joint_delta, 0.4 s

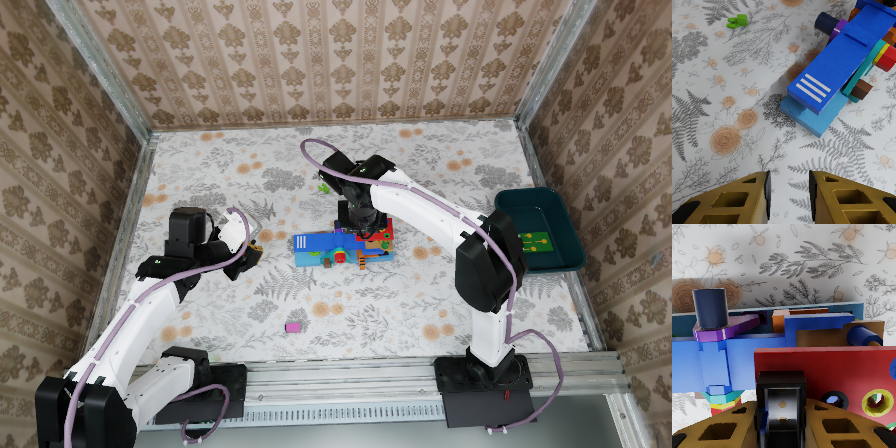R joints 39 110 95 -68 7 41, 307 -58 135, 18 -1 -98, -1 -100 1, 21. L joints -13 58 36 -26 27 28, 261 179 150, 50 -56 -67, -74 -67 0, 21. Camera -138 -9 939, 49 1 -87, -3 -100 -2

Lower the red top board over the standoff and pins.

R499497488514495489485 L500500500500500500499
